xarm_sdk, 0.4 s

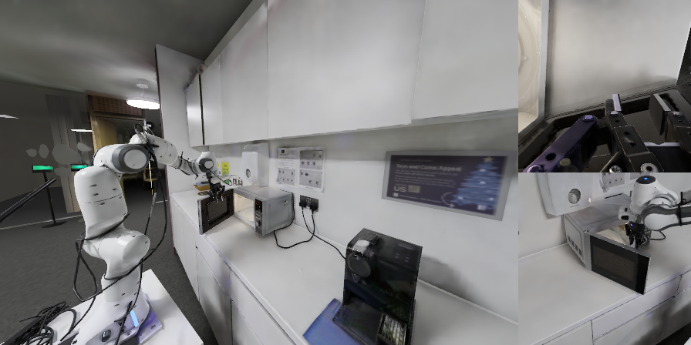R 543 106 227, 15 -10 -98, -99 6 -16, 32. Camera -68 -763 562, 76 63 -14, 64 -77 -1
arm.set_servo_cartesian([543.5, 106.2, 226.7, -170.9, -5.0, -94.5])
arm.set_gripper_position(315)

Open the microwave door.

arm.set_servo_cartesian([538.1, 106.3, 228.3, -171.1, -4.7, -94.5])
arm.set_gripper_position(319)
